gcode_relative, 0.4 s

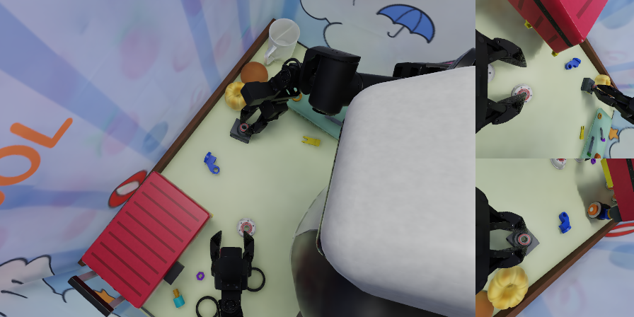R 338 -151 62, 28 45 -85, 86 -52 0, 27. L 184 133 67, 37 -53 -76, -83 -56 0, 59. Camera 200 85 871, 12 -17 -98, -82 -58 0

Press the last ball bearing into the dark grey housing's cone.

T1 G91 G1 X0.3 Y0.3 Z-3.1 A0.0 B0.0 C0.0 S11.6
T2 G91 G1 X0.0 Y0.0 Z0.0 A0.0 B0.0 C0.0 S60.2
